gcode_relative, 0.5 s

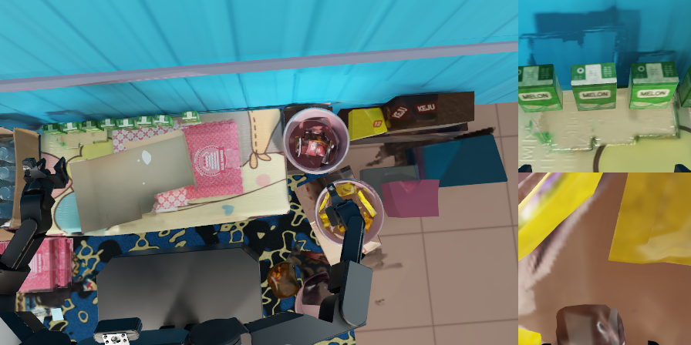R 294 -604 13, 0 -1 -100, 32 -95 1, 38. L 534 324 201, 82 0 -57, -1 -100 -1, 59. Camera 342 -328 1377, 9 0 -100, -8 -100 -1

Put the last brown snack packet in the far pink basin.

T1 G91 G1 X-0.1 Y0.1 Z-0.7 A0.0 B0.0 C0.0 S38.5
T2 G91 G1 X0.0 Y0.0 Z0.0 A0.0 B0.0 C0.0 S59.9
